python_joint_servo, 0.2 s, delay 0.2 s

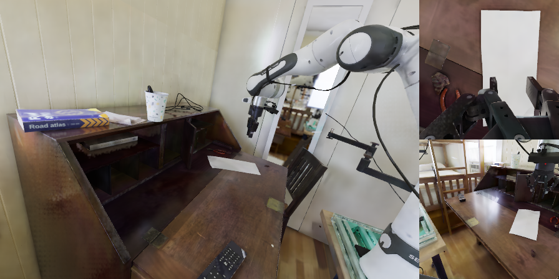R joints -32 32 -15 -90 10 121 -72, 504 -478 190, 0 1 -100, -41 91 1, 40. Camera 386 491 447, 32 -89 -33, -91 -39 17
arm.servo_j([-0.551, 0.557, -0.258, -1.565, 0.179, 2.118, -1.264])
arm.gripper.move(0.040)

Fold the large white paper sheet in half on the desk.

finish()
